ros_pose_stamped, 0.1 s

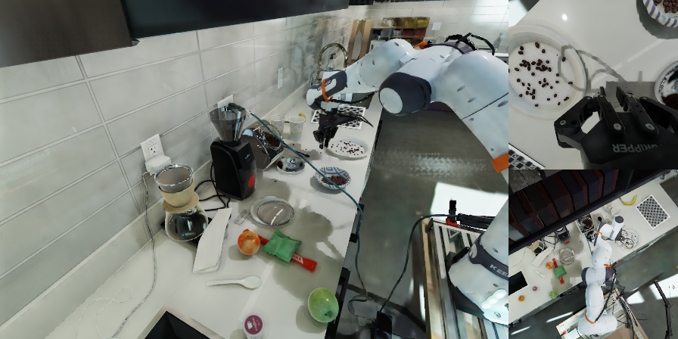R 531 -515 64, -1 0 -100, 57 82 -1, 28. Camera 348 574 640, 39 -74 -55, -90 -44 -3
pose: {position: {x: 0.5309, y: -0.5150, z: 0.0641}, orientation: {x: -0.300, y: -0.954, z: 0.001, w: 0.007}}
gripper: {position: 0.0282}

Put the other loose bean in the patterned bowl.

pose: {position: {x: 0.5421, y: -0.5385, z: 0.0521}, orientation: {x: -0.320, y: -0.947, z: -0.002, w: 0.001}}
